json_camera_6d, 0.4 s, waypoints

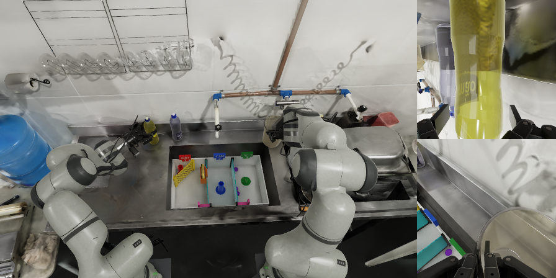R 330 -36 1355, -44 -6 89, 70 -65 30, 8. L -318 -73 1393, 73 -56 38, -68 -60 42, 86. Camera 1250, 0 -56 -83
{"right": {"position": [0.330, -0.036, 1.355], "rotation": [-0.563, -0.758, -0.329, 0.698, -0.649, 0.301], "gripper": 0.008}, "left": {"position": [-0.318, -0.073, 1.393], "rotation": [0.003, 0.567, 0.824, -0.682, -0.602, 0.416], "gripper": 0.086}}

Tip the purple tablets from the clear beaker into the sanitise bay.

{"right": {"position": [0.331, -0.034, 1.356], "rotation": [-0.560, -0.759, -0.333, 0.701, -0.648, 0.297], "gripper": 0.036}, "left": {"position": [-0.319, -0.073, 1.394], "rotation": [0.003, 0.567, 0.824, -0.682, -0.601, 0.417], "gripper": 0.046}}
